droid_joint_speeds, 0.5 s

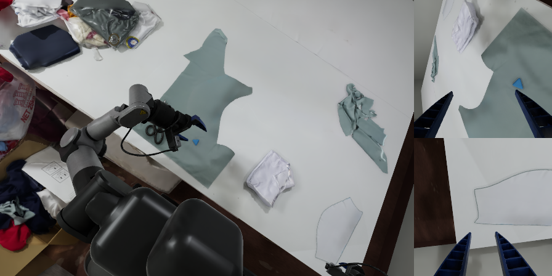R joints 2 -103 26 -55 58 -51 -49, 245 -749 119, 19 -21 -96, 98 10 17, 38. L joints -17 48 4 -121 -92 -78 14, 362 121 177, 25 -74 -62, -56 41 -72, 102. Camera 124 84 1019, 29 -2 -96, 54 -82 18

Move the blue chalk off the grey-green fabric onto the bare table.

[0.00, 0.00, 0.00, 0.00, 0.00, 0.00, 0.00, 0.62, -0.70, 0.12, -0.93, 0.14, -0.25, 0.02, 0.98, 0.00]
